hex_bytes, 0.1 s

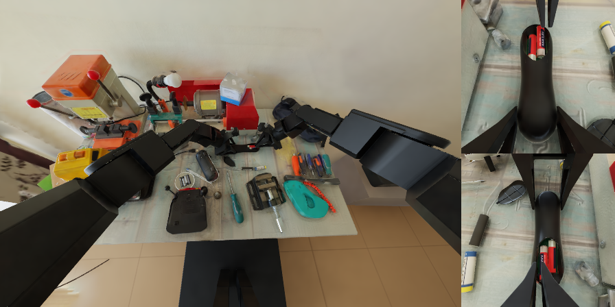R 127 550 353, -69 72 -9, -12 1 99, 5. L 21 580 355, 70 71 6, 8 1 -100, 42. Base. Camera 594, 1 87 49, 100 -1 0

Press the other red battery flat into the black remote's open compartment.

7CC7FA7F67FF816804F32800800800800800800A57800800800
